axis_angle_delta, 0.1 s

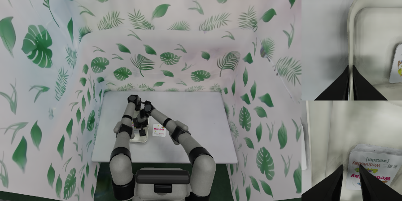R 445 128 27, 0 2 -100, -18 98 2, 30. L 590 165 29, -5 0 -100, -100 7 5, 5. Camera -107 26 1242, 54 2 -84, 1 -100 -2

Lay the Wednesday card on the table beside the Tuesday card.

right position: -0.1 0.3 -0.5; rotation: 0.96 0.18 0.21 0.5; gripper: 2.4
left position: 0.0 0.0 0.0; gripper: 0.0
